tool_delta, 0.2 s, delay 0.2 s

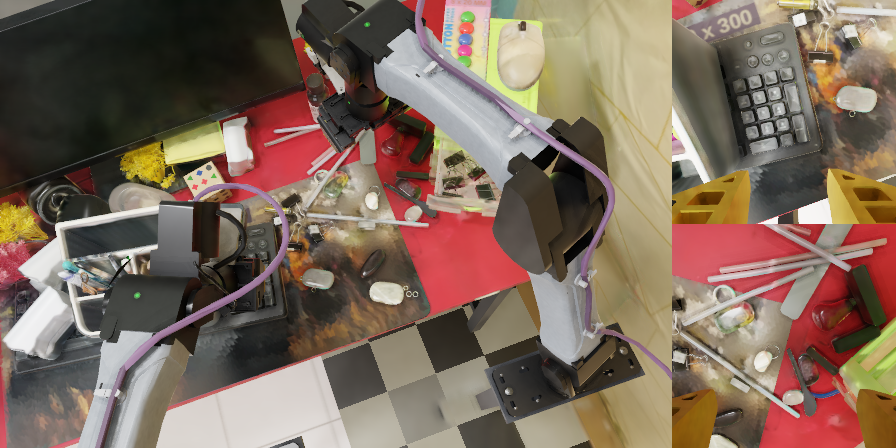R -34 693 421, -8 98 20, 84 -4 54, 69. L -216 698 197, 0 93 38, 100 2 -4, 36. Camera 865, -10 93 36, 99 11 0

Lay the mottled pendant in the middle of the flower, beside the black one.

R492439604510486453501 L427408445504458475501
